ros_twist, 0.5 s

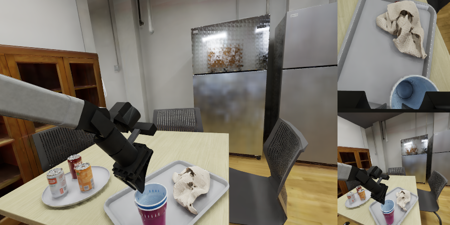R 340 -146 145, 47 -25 -85, -39 -92 5, 25. Camera -31 -349 452, 94 24 -23, 23 -97 -8

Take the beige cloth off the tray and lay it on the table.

twist: {linear: {x: -0.003, y: 0.000, z: 0.104}, angular: {x: 0.00, y: 0.01, z: 0.00}}
gripper: {position: 0.026}
